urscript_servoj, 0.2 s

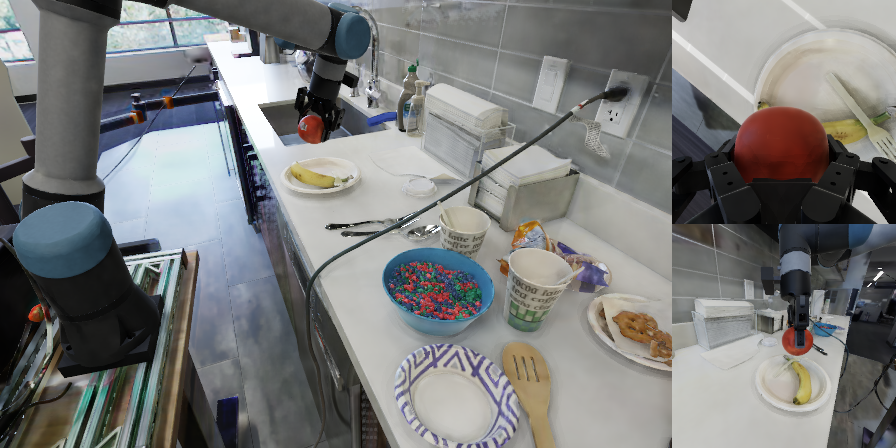R joints -154 -67 88 -101 -74 -19, 442 441 139, -28 18 -94, 64 -70 -32, 69. Camera 308 -531 490, 15 82 -55, 98 -21 -4
servoj([-2.6895, -1.1658, 1.5274, -1.7544, -1.2858, -0.3266])
rq_move(49)

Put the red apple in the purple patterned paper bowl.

servoj([-2.8019, -1.2804, 1.6047, -1.6879, -1.3090, -0.4404])
rq_move(169)
